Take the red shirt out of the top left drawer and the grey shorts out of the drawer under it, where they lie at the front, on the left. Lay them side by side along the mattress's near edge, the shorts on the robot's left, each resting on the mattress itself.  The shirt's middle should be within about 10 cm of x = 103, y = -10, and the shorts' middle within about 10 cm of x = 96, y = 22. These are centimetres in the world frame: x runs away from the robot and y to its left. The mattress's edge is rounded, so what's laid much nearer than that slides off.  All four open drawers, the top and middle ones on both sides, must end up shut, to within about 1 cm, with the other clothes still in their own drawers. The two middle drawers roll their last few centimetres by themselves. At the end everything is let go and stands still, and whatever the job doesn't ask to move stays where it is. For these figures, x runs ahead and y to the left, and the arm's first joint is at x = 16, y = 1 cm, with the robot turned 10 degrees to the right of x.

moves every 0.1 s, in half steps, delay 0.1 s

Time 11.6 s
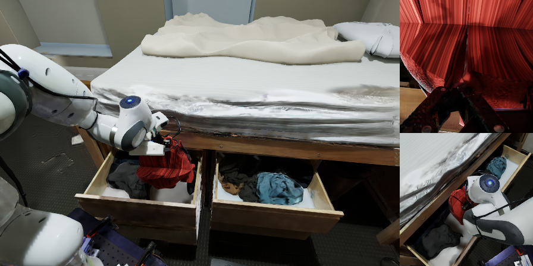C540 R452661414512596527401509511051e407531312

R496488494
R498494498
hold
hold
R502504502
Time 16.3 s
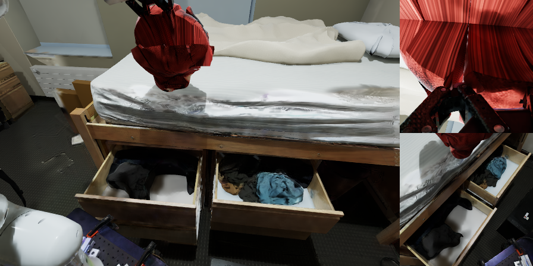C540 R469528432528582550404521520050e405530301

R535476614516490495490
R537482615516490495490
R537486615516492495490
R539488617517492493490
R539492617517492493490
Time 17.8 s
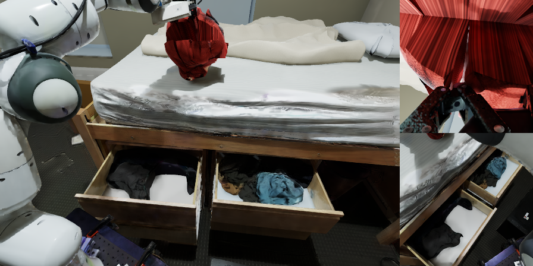C540 R486540483534568565406525522050e415542339

R516574553506494500490
R511558543506494500490
R507548536506492502490
R504540528506492502490
R504532522506492502490
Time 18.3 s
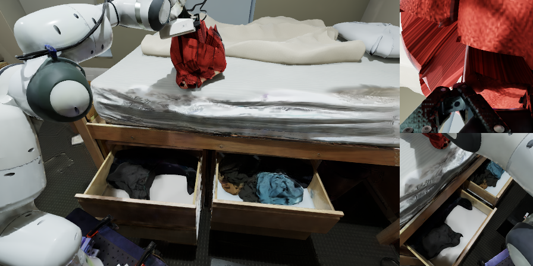C540 R489551490534567566406525523050e416545344

R502528520504494502490
R501526518504494502490
R499524516504494502490
R499526516504494502490
R499530516502494502490
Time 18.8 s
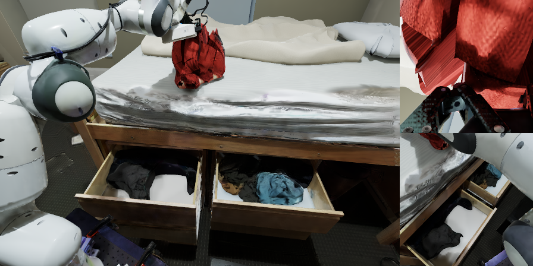C540 R490555492534566567406526523050e417546345

R499534514502494502490
R499532512502494504490
R499530510502494504538
R499526508500494504538
R496522506500494504538
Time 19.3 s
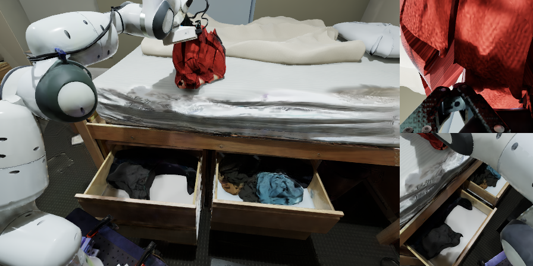C540 R491557493534566567406526523058e417547346

R496520506500494504530
R494518504500494504520
R494516504502494504510
R494514504502494502500
R496514502
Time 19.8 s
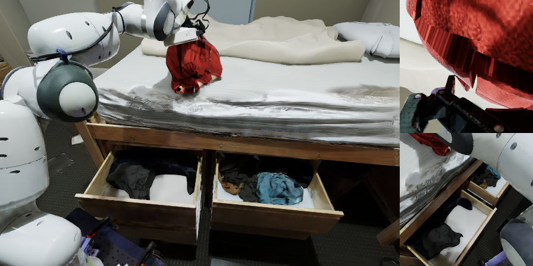C540 R491558494533565568406525522088e417547346

R496512500
R496512498
R496510496
R496508496
R498506496
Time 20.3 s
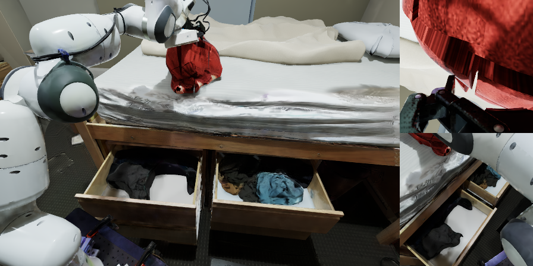C540 R490559495532565569405525521088e417547346

R498502496
R498500496
hold
hold
hold
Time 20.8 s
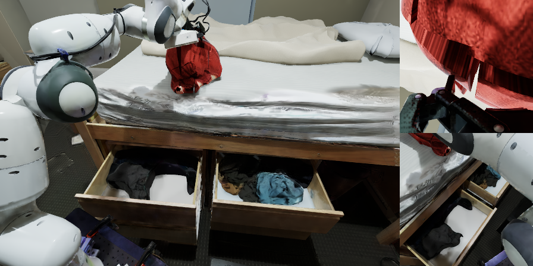C540 R490559494532565569405524520088e417547345

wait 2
R490472477
R480446453
R468422420500502502500
R459408389498506502500
R462428373494510506500
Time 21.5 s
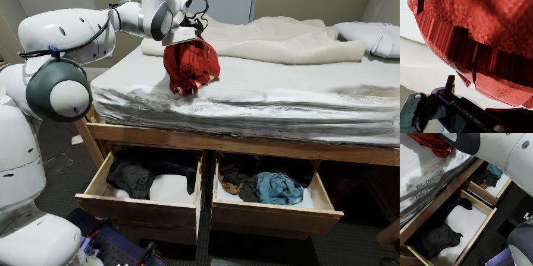C540 R487554490531565569405524520088e415544341

R468454368491514513500
R474482372489518517500
R480504377487520517500
R483512383487522517500
R483514387487522517500
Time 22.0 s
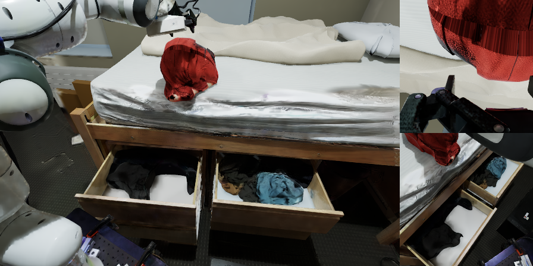C540 R480547468529571564405518524088e410534322

R483518389487522517500
R485520389487522517500
R485524391487522515500
R488532395487520515495
R488540401489518513495
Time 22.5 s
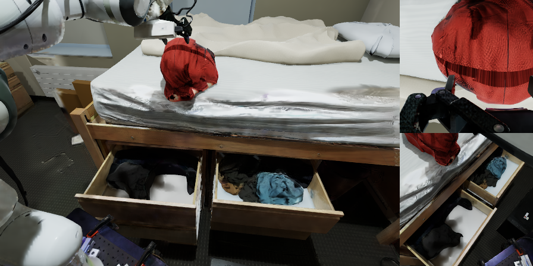C540 R476552452527578556405511530087e407531310

R489544405489518513500
R493552410489518511495
R495556414489518509495
R500560418489518509500
R500564424489516507494
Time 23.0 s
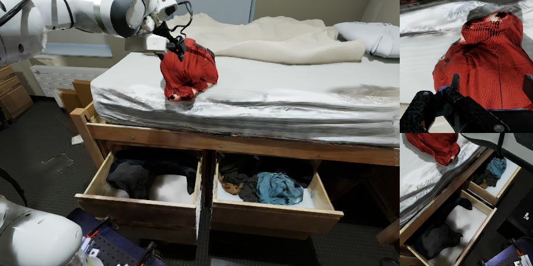C540 R472563437523585548406506534078e404529298

R502566428489516507494
R503566432490516505500
R505566437490516505495
R507566441492514503495
R508564445492514503500
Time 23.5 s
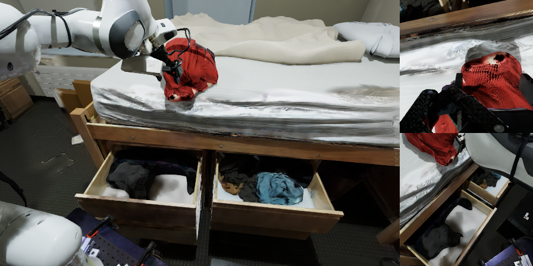C540 R468581424518590539407503536067e402530290

R510564449494514500494
R512562451496514500494
R514562453496514500495
R515560455496514500494
R515560455496514500494
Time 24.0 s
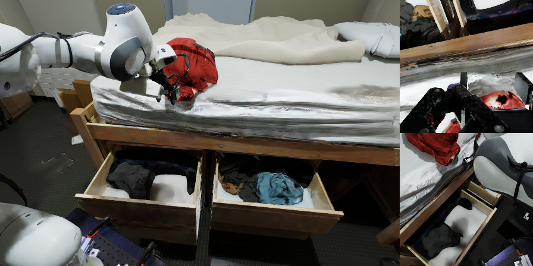C540 R465598414514594532407501538059e401530286

R515560457496514498500
R517560457496516498495
R517560457496516498495
R517560457496514500495
R519560456496514500494
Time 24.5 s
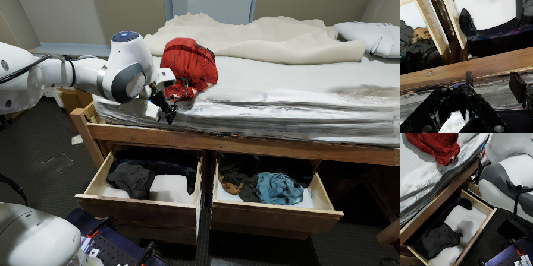C540 R463615405511596525408500540049e400531283

R519560458496514500494
R521558458496514500495
R521558460496514498494
R521560460496514498494
R521560462496514498494
